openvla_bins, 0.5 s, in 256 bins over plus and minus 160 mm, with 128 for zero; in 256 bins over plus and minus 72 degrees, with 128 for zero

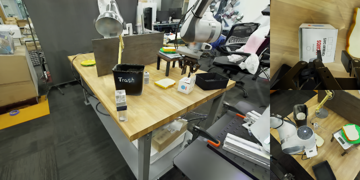R 322 -98 849, -6 84 55, -73 -41 55, 41. Camera 445, -2 -87 -49

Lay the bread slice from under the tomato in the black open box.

97 117 152 126 83 98 144
